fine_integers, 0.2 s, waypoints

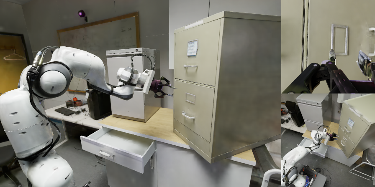R 639 -264 382, 48 -80 -37, -31 24 -92, 46. Camera -159 -539 586, 81 53 -24, 54 -84 -5
63945,-26396,38192,-8082,22903,-16206,4637

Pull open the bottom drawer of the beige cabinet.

63179,-25426,34452,-7887,23008,-16552,4622
